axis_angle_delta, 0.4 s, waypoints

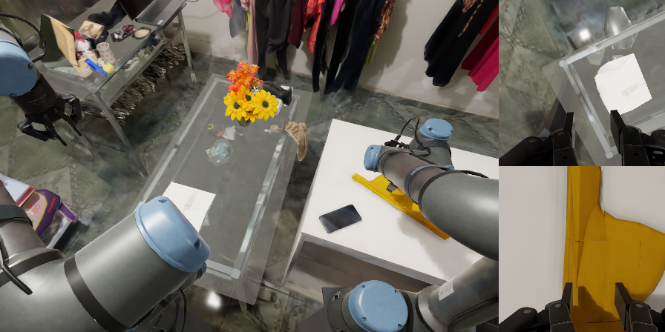R 423 -522 137, 0 0 -100, 75 -66 0, 40. L 357 457 503, -1 -1 -100, 76 -65 0, 36. Camera -95 -11 1031, 56 2 -83, 1 -100 -2

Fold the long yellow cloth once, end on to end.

right position: -6.4 -2.1 -0.4; rotation: -0.12 -0.36 0.92 0.2; gripper: 0.6
left position: 0.0 0.0 0.1; rotation: 0.22 -0.66 0.72 0.7; gripper: 3.5
